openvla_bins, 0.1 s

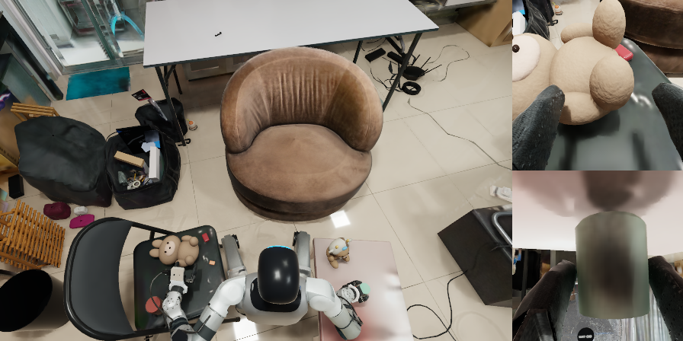R 482 539 1205, 74 16 66, -30 -79 53, 49. L -283 385 1082, 10 -53 84, 99 10 -5, 61. Camera 1637, -1 -57 -82

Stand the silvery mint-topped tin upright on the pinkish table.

128 128 130 128 128 128 18 128 127 130 128 128 128 209
